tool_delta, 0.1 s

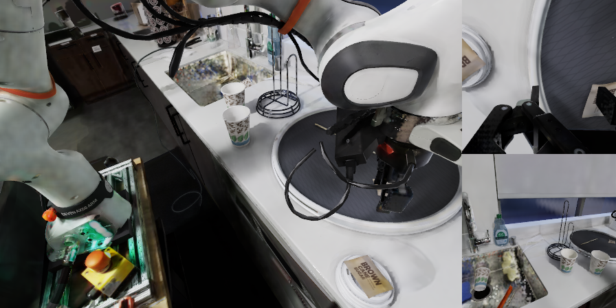R 233 406 269, 2 100 0, 35 -1 94, 61. Camera 676, -11 67 73, 99 16 0

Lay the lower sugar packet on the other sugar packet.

R485530507501503517501
